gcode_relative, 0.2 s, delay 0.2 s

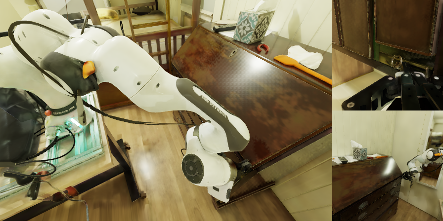R 585 -570 74, 69 -11 -71, 70 -10 70, 0. Camera 253 -628 667, 25 65 -72, 90 -44 -8

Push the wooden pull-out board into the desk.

G91 G1 X-22.0 Y10.5 Z3.1 A0.2 B0.3 C-0.1 S26.4
